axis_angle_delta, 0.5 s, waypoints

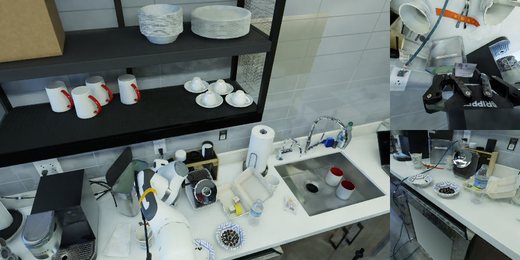R 767 58 285, 46 49 -74, -69 72 5, 59. Camera -65 18 1287, 75 -20 -63, -26 -97 0

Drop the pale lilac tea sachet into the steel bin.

position: 10.5 5.7 -1.6; rotation: -0.07 -0.46 0.88 7.2; gripper: 1.9
